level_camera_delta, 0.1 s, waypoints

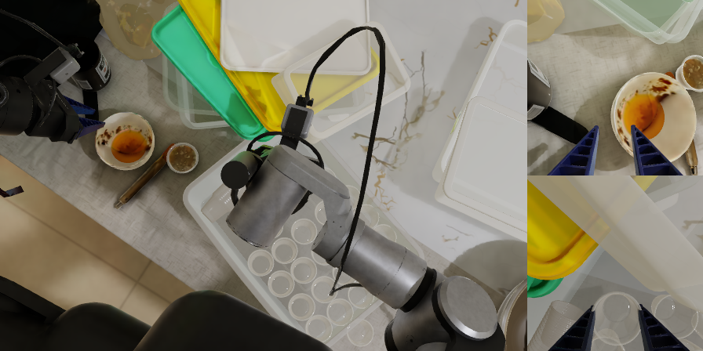R 49 1001 262, 13 88 45, 96 -1 -27, 41. L -290 990 340, 56 80 22, 61 -22 -76, 33. Camera 1065, 0 97 23, 100 0 0

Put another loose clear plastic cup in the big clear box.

R499520501500499501498 L500500501500500500501
